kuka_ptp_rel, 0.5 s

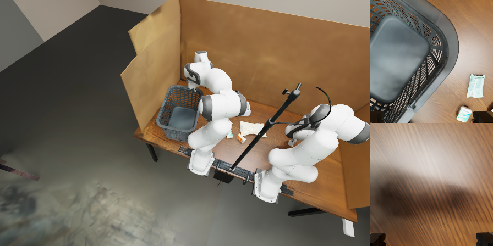R joints -11 4 -10 -159 -24 162 -16, 354 -377 129, -5 -13 -99, 90 -44 1, 78. L joints 45 -19 -17 -135 -8 107 32, 370 420 379, -13 -13 -98, 70 -71 0, 77. Camera -515 193 1300, 50 20 -84, 37 -93 0

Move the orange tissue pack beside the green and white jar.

R: PTP_REL {A1 4.65, A2 0.10, A3 5.04, A4 -0.70, A5 4.78, A6 0.58, A7 6.28}
L: GRIP(78.0)
